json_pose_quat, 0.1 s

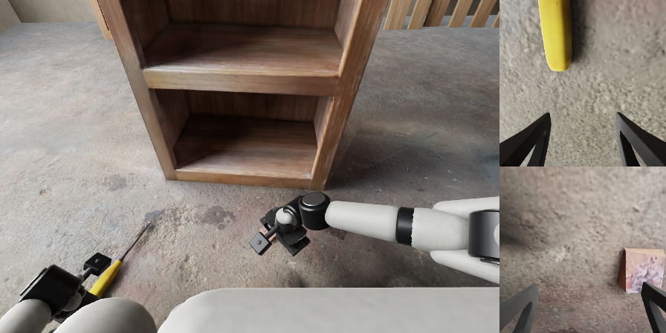R 415 -38 102, 0 1 -100, 78 62 0, 89. L 233 463 108, 8 21 -98, -33 -92 -22, 55. Base. Camera 64 58 770, 70 0 -71, 0 -100 0
{"right": {"position": [0.415, -0.038, 0.102], "rotation": [0.001, -0.435, -0.901, -0.003], "gripper": 0.089}, "left": {"position": [0.233, 0.463, 0.108], "rotation": [0.110, -0.979, 0.173, -0.021], "gripper": 0.055}, "base": [0.000, 0.000, 0.000]}

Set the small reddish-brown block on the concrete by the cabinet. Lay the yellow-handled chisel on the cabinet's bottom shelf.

{"right": {"rotation": [0.001, -0.435, -0.900, -0.003]}, "left": {"gripper": 0.056}, "base": [0.010, 0.001, -0.001]}
